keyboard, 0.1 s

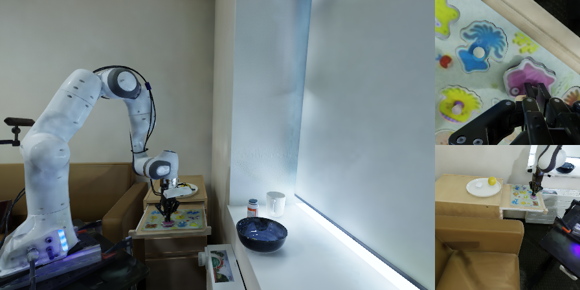R -253 510 1026, -6 100 -5, -77 -7 -63, 11. Camera 506, 0 13 99, 100 0 0

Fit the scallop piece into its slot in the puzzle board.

> x11
